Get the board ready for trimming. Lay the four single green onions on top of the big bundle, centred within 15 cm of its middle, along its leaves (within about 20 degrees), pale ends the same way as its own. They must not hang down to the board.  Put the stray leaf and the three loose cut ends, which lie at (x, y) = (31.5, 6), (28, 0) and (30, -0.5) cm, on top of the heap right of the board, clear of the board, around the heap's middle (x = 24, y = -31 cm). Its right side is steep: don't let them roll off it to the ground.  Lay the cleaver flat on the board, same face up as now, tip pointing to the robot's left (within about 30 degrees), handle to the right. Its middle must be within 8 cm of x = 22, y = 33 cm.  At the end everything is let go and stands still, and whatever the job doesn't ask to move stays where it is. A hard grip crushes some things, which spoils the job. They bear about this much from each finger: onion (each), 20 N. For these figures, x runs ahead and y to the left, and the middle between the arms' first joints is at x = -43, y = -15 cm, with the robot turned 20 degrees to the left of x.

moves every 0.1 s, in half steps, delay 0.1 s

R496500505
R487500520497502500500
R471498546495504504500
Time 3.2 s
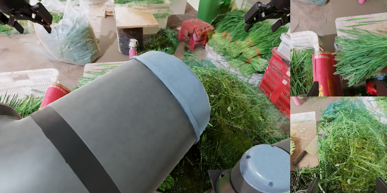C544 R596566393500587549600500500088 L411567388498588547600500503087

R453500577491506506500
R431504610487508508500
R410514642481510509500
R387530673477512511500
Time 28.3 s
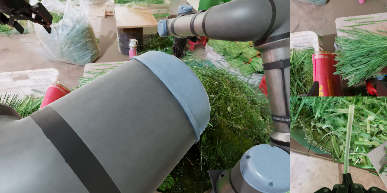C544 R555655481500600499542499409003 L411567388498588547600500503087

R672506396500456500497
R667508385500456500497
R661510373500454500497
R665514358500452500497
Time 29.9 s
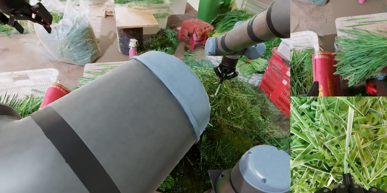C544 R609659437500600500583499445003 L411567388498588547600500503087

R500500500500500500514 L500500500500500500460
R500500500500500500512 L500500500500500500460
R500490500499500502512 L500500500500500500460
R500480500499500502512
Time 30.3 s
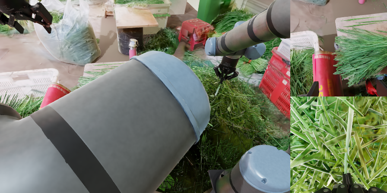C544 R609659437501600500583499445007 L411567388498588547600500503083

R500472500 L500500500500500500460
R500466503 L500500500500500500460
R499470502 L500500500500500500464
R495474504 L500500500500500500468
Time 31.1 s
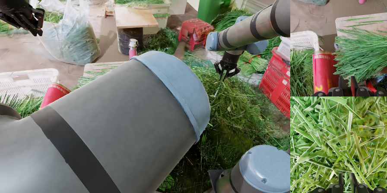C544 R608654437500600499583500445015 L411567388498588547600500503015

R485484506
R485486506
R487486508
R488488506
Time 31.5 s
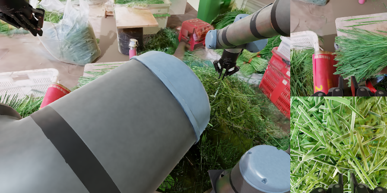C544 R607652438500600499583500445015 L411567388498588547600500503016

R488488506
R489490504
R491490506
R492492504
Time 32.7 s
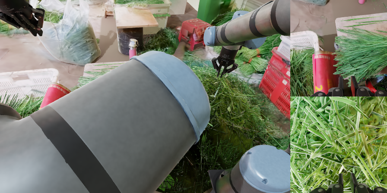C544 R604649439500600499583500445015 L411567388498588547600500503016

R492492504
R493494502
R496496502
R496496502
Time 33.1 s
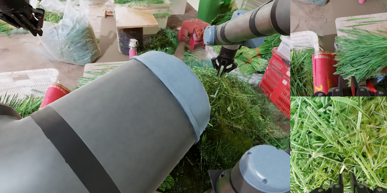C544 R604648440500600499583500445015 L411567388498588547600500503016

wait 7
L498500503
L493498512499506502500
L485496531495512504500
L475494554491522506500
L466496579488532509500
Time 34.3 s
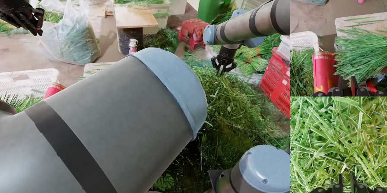C544 R603648440500600499583500445015 L410567389499588547600501501016

L460502607486540509500
L456512637483550513500
L457528665480556513500
L462548693479564515500
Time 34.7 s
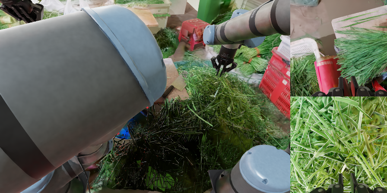C544 R603648440500600499583500445015 L406567401502591541599504485016

L471574720478570516500
L488604742477574518500
L496590691482558514500
L513614701481562516500
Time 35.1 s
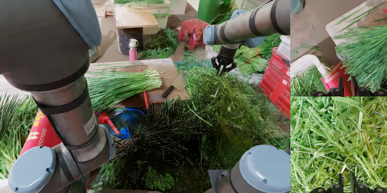C544 R603648440500600499583500445015 L402574425507595532591508458016

L533642711481564516500
L532618668486552512500
L550650684485558514500
L572678692482562514500
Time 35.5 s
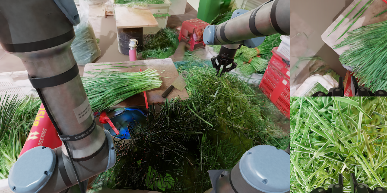C544 R603648440500600499583500445015 L404588449508597522577509437016

L561648652486550512500
L583678661485556514500
L601702659485558514500
L584666625487548510500
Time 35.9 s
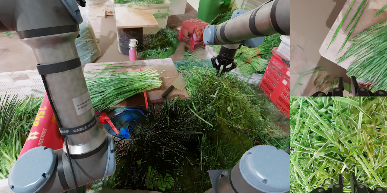C544 R603648440500600499583500445015 L412607469507599514560508420016

L602688625487550510500
L613702616487552510500
L592662588490540507500
L601672582488542509500
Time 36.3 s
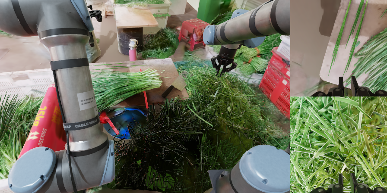C544 R603648440500600499583500445015 L423629484505600508541505409016

L602672571488542509500
L601670562488540509500
L592654551491536508500
L573620536494528505500
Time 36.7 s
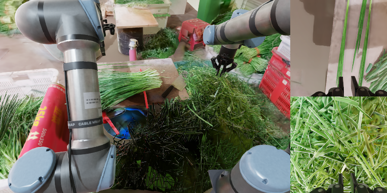C544 R603648440500600499583500445015 L435650493502600502525502403016

L548580523495518504500
L529548514499510502500
L515526506
L508512503
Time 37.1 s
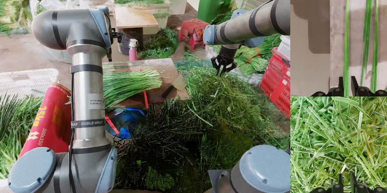C544 R603648440500600499583500445015 L442661497500600500516500401016

L504506501
L503506500
L503504500
hold
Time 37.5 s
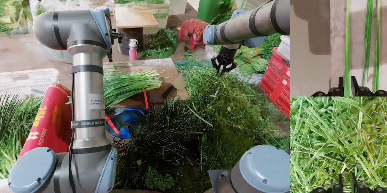C544 R603648440500600499583500445015 L443662497500600501516501401016

hold
hold
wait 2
L507498500500500500509
L513498502500502500509
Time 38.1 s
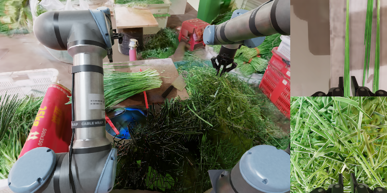C544 R603648440500600499583500445015 L443662497500600500515500401016

L519500501500502500509
L523500502500502500509
L523500502
L523498502
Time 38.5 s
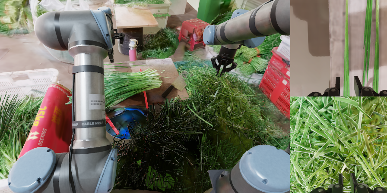C544 R603648440500600499583500445015 L445662497500600500515500401025

L520498503
L518498503
L513498502
L509500502
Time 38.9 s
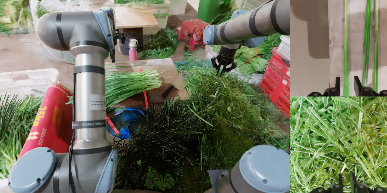C544 R603648440500600499583500445015 L447662497500600500514500401025

L504500501
hold
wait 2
L502502501500500500492
L502504501500500500492
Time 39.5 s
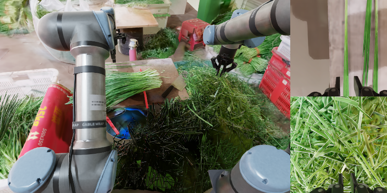C544 R603648440500600499583500445015 L448662497500600500514500401025

L502506501500500500492
L500508500
L500510500
L500510500
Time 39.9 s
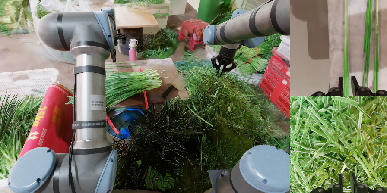C544 R603648440500600499583500445015 L448663497500600500514500401017

L500510500
L498510499
L498510499
L498510499
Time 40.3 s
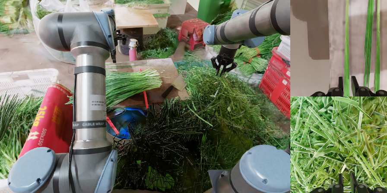C544 R603648440500600499583500445015 L448664498500600500515500401017

L498510499
L498510499
L498510499
L498510499
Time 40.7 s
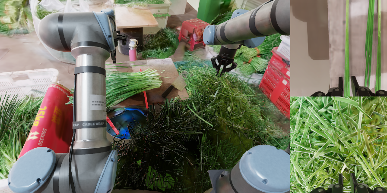C544 R603648440500600499583500445015 L448665498500600500515500401017

L498510499
L498508499
L498506499
hold
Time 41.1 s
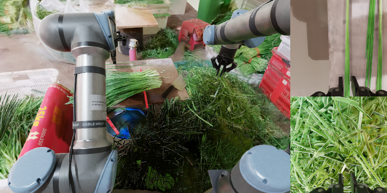C544 R603648440500600499583500445015 L448666498500600500515500401017

hold
L498504499
L498504499
L500506500
L500506500
L500506500
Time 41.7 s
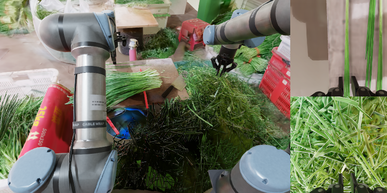C544 R603648440500600499583500445015 L448667497500600500514500401017

L500508500
L500508500
L500508500
L500508500
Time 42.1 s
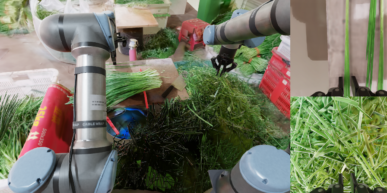C544 R603648440500600499583500445015 L448668497500600500514500401017

L500508500
L500500500
hold
L501498498
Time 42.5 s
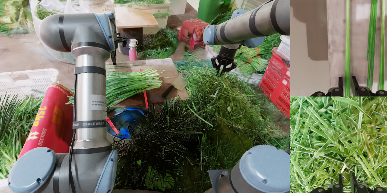C544 R603648440500600499583500445015 L448668498500600501514501401017

L501496498
L501494498
L501492498
L501490498
L502488501
L502488501
L500488503
L500488503
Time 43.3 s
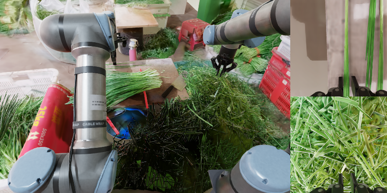C544 R603648440500600499583500445015 L448668497500600500514500401017

L500490503
L499494502
L499498502
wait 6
L500502500
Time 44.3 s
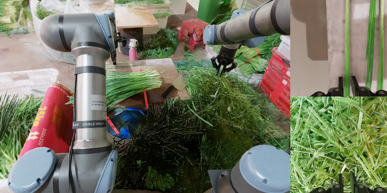C544 R603648440500600499583500445015 L448667497500600500514500401017

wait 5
L500502500500500500490
L500502500500500500490
L500502500500500500490
hold
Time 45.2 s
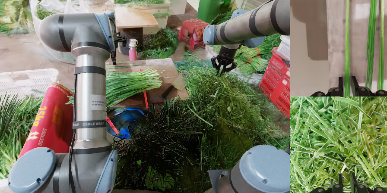C544 R603648440500600499583500445015 L448667498500600500514500401014

L500502500500500500495
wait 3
L500466500
L500432500
L503404472
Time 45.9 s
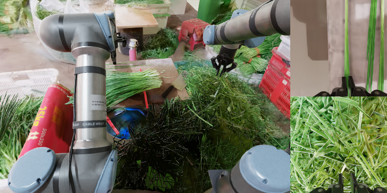C544 R603648440500600499583500445015 L448667497500600500514500401007

L509382447
L513378422
L515380402
L514408421
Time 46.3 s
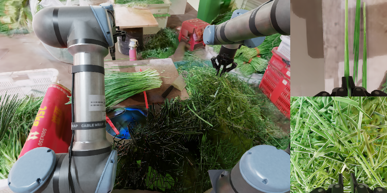C544 R603648440500600499583500445015 L448657494500600500515500401007

L513436442
L508462466
L506478482
L504488491
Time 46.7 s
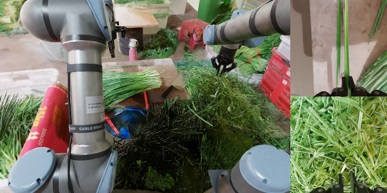C544 R603648440500600499583500445015 L450647485500600500515500401007

L504492495
L502494497
L501496498
hold
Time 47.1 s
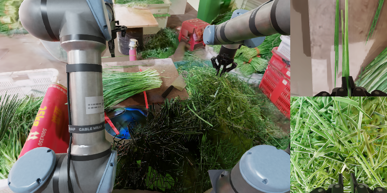C544 R603648440500600499583500445015 L450645484500600500515500401007

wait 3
L501502496
L503502475
L509502444500500497500
L516502407
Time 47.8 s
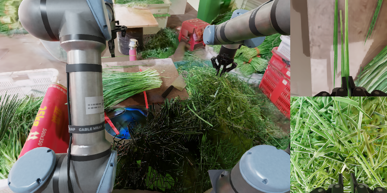C544 R603648440500600499583500445015 L450645483500600500515500401007

L523504368500498493500
L529510333500498493500
L534516306502496491500
L535522287502496491500
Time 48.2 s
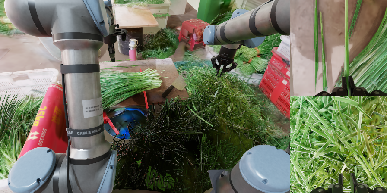C544 R603648440500600499583500445015 L453646469502600500515500401007

L535528282502496491500
L533530291502496491500
L528530317502498494500
L522526359
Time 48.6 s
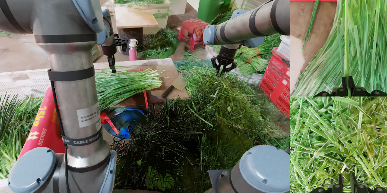C544 R603648440500600499583500445015 L457648443506600501516500401007

L515518406
L508512446
L504506471
L502502487
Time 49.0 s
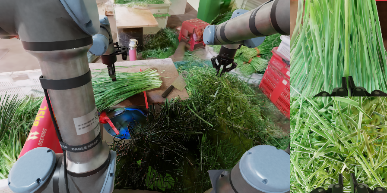C544 R603648440500600499583500445015 L459651430507600501517500401007

L502500494
hold
hold
L500500500500498500510
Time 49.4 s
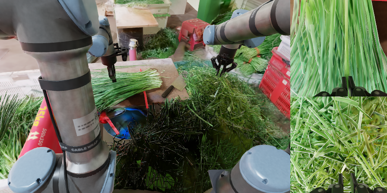C544 R603648440500600499583500445015 L459651429507600501517500401007

L500500500500498500510
L499480502500500500510
L499460502500500500510
L495436526498500499505
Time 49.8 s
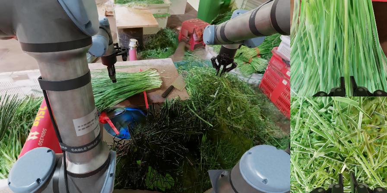C544 R603648440500600499583500445015 L459650429507600502517500401014

L490418550
L490432550
L490450540
L492474524
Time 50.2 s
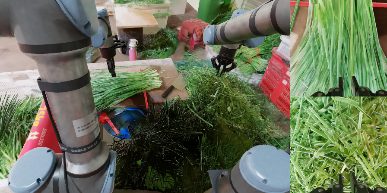C544 R603648440500600499583500445015 L459642433507600501517500401016

L496488512
L495496506
hold
hold
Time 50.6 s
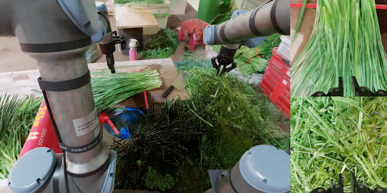C544 R603648440500600499583500445015 L458640435508600501517500401017

hold
hold
hold
hold
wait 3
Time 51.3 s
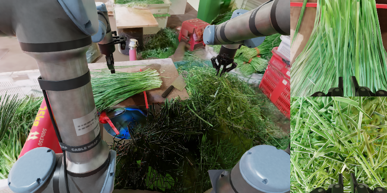C544 R603648440500600499583500445015 L458640435508600501517499401017

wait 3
L496500515
L484510553500500503500
L465526608501500506500
L440552665500502507500
L420578709498502509500
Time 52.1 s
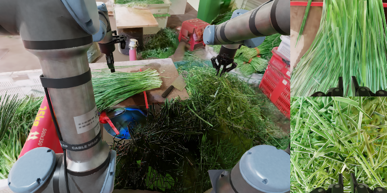C544 R603648440500600499583500445015 L456641440507600501517500401017

L407602730497502510500
L424588680498502509500
L422598669498502509500
L430598645498500506500
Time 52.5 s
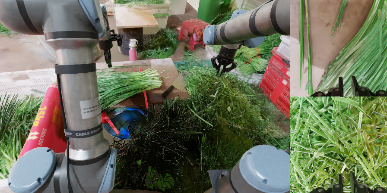C544 R603648440500600499583500445015 L447650465503600501516500401017

L440586618
L457564582
L472542549
L484524525
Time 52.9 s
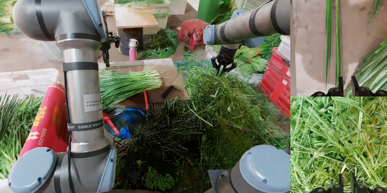C544 R603648440500600499583500445015 L440660480501600500516500401017

L490512513
L494508505
L496504502
L497504500
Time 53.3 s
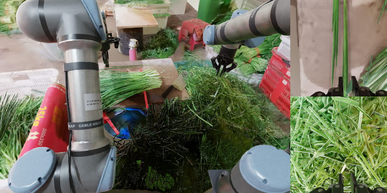C544 R603648440500600499583500445015 L439662482501600500516500401017

hold
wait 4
L504502501500502503500
L510506503
L515508504
